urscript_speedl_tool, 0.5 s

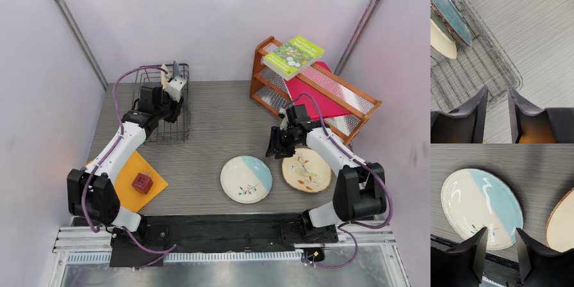R 204 864 473, -35 89 30, 93 37 1, 37. L -161 743 599, 35 55 76, 86 14 -50, 23. Camera 980, -2 85 52, 100 2 0

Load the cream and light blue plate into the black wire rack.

speedl(in_tool([-0.125, 0.051, 0.004, 0.12, -0.10, 0.48]), a=5) # right
rq_move(145) # right
speedl(in_tool([-0.012, 0.140, -0.031, 0.10, -0.09, 0.39]), a=5) # left
rq_move(185) # left
